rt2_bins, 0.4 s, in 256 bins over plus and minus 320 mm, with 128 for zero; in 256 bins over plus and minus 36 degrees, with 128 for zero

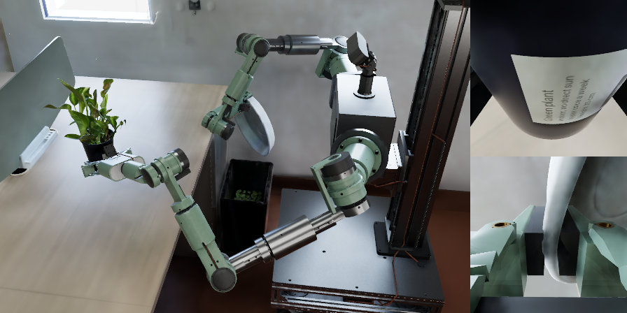R 356 -342 40, -32 -93 -19, 25 11 -96, 7. L 702 345 172, 66 -65 -37, -70 -71 0, 71. Camera 157 1492 1012, 11 -82 -56, -99 -14 0

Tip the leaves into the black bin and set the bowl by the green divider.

0 126 128 132 133 125 128 255 128 128 128 128 128 128 154
